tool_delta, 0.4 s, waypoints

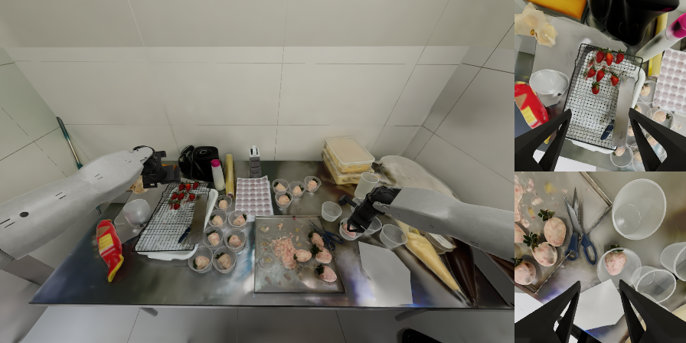R 411 656 423, -12 98 13, 72 -1 70, 60. L -384 511 534, -10 91 41, 97 0 25, 89. Base. Camera 780, 0 64 77, 100 0 0

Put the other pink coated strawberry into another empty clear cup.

R475358491501501489501 L500500500500500500500 B500500500
